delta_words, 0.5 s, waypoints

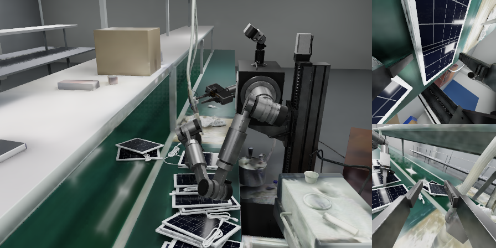R 83 483 1711, -82 13 -55, -57 -27 78, 41. L 77 683 1371, 33 70 63, 9 -69 72, 87. Camera 728, 0 34 94, 100 0 0

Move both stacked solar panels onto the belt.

R left 7 down 1 near 132 tipaway 16 ccw 22 tipleft 12 close 1 L right 0 open 1
